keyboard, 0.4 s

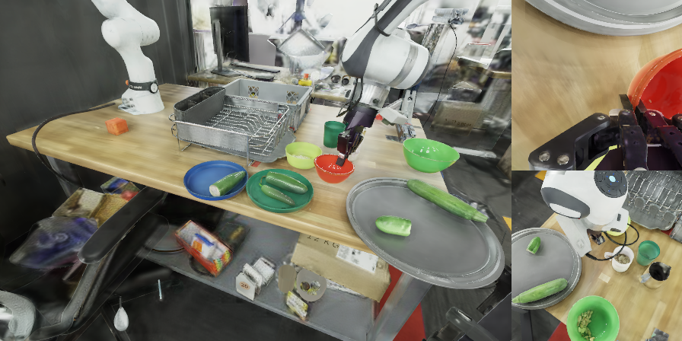R 262 374 624, -24 95 -22, -66 -32 -68, 6. Camera 436, 1 55 83, 100 -2 0

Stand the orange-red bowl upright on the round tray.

> r28 w1 x6
